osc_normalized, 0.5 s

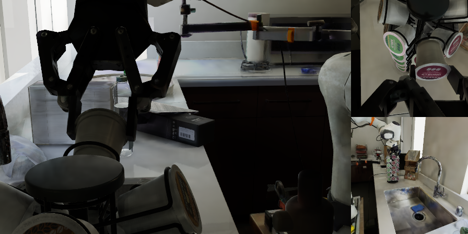R 444 300 335, 11 55 -83, 98 -18 1, 49. Camera 437 719 463, -14 -95 -27, -99 14 0

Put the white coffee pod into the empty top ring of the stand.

[0.010, 0.063, -0.027, 0.000, 0.000, 0.000, 0.79]
